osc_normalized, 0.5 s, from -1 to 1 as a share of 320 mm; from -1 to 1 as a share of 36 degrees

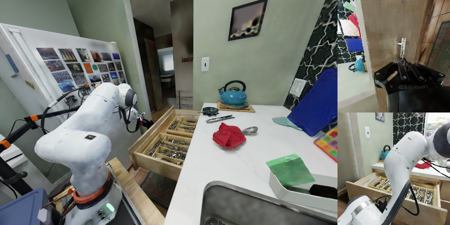R 533 265 -146, 31 -85 -43, -14 41 -90, 12. Camera 42 -438 396, 64 65 -41, 68 -73 -10

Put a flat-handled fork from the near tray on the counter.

[0.000, -0.004, 0.001, -0.001, -0.002, 0.001, 0.18]
